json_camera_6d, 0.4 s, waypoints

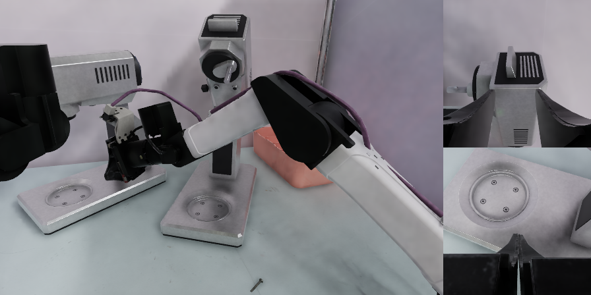R -265 62 657, -91 15 39, 31 -37 88, 0. L -347 -77 452, -83 -22 51, 0 -91 -41, 43. Camera 399, 2 -92 -38
{"right": {"position": [-0.265, 0.062, 0.657], "rotation": [-0.276, -0.918, -0.285, 0.315, -0.366, 0.876], "gripper": 0.000}, "left": {"position": [-0.347, -0.077, 0.452], "rotation": [-0.552, 0.343, -0.760, -0.004, -0.913, -0.409], "gripper": 0.043}}

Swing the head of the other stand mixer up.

{"right": {"position": [-0.262, 0.104, 0.672], "rotation": [-0.314, -0.917, -0.244, 0.317, -0.344, 0.884], "gripper": 0.000}, "left": {"position": [-0.376, -0.092, 0.500], "rotation": [-0.555, 0.337, -0.760, -0.003, -0.915, -0.404], "gripper": 0.044}}
